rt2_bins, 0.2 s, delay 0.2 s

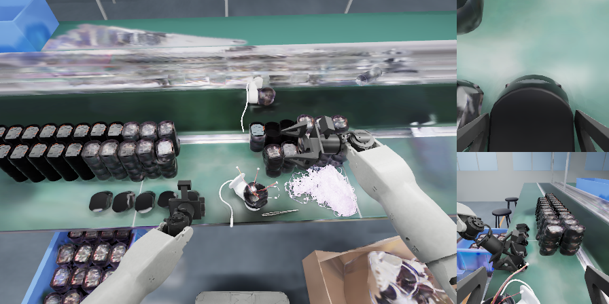R 541 -107 281, 0 100 -1, 100 0 0, 89. L 465 212 23, 67 1 -74, 2 -100 0, 77. Base. Head 0 58. Camera 160 60 834, 54 1 -84, 0 -100 -1

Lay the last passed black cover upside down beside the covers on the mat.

0 128 128 128 128 128 128 1 127 128 144 128 128 128 34 128 128 128 128 128
